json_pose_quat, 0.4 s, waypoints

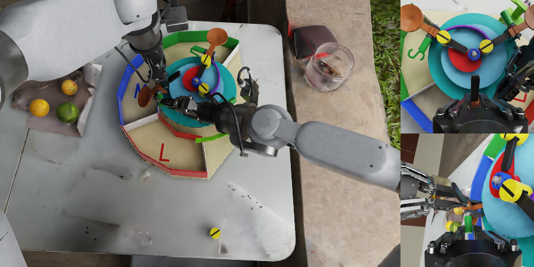R 506 83 131, 37 84 -40, 9 -46 -88, 13. L 551 77 150, 2 -12 -99, -98 -20 0, 14. Camera 122 -27 896, 37 1 -93, 4 -100 0
{"right": {"position": [0.506, 0.083, 0.131], "rotation": [0.517, -0.834, 0.059, -0.182], "gripper": 0.013}, "left": {"position": [0.551, 0.077, 0.150], "rotation": [0.040, 0.772, -0.633, 0.049], "gripper": 0.014}}

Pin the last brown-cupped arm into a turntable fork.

{"right": {"position": [0.514, 0.083, 0.131], "rotation": [0.517, -0.834, 0.059, -0.181], "gripper": 0.000}, "left": {"position": [0.552, 0.077, 0.149], "rotation": [0.041, 0.771, -0.633, 0.048], "gripper": 0.000}}
